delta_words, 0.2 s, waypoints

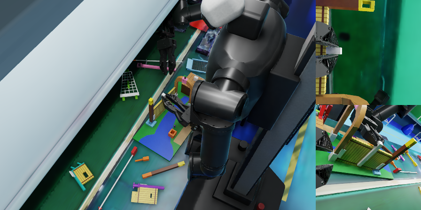R 49 1154 972, 4 50 -86, -78 56 29, 22. L 31 1135 815, -75 -22 62, 64 0 77, 13. Camera 1265, 0 83 56, 100 0 0

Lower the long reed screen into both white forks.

R near 1 tipaway 0 close 1 L down 4 away 2 tipaway 0 close 13
